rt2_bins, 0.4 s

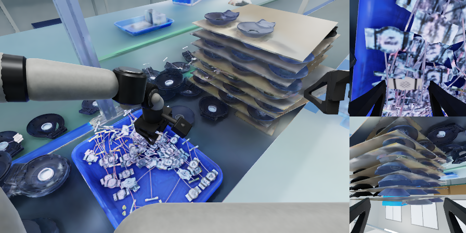R 324 -243 262, 77 4 -63, -3 100 4, 89. L 400 116 35, 0 1 -100, -88 48 0, 52. Base. Camera 64 60 466, 70 -1 -72, 0 -100 0

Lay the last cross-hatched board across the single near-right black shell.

0 128 128 128 128 128 128 3 127 127 127 128 129 127 148 128 128 128
